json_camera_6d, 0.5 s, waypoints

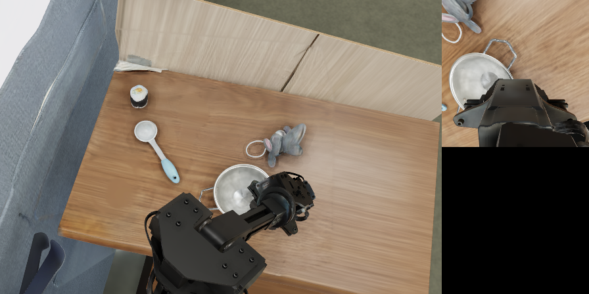R 71 104 895, -18 24 95, 65 76 -7, 29. Camera 883, 0 -42 -91
{"arm": {"position": [0.071, 0.104, 0.895], "rotation": [0.739, -0.606, 0.293, 0.648, 0.759, -0.066], "gripper": 0.029}}

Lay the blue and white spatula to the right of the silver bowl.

{"arm": {"position": [0.041, 0.069, 0.867], "rotation": [0.588, -0.743, 0.320, 0.790, 0.612, -0.030], "gripper": 0.041}}
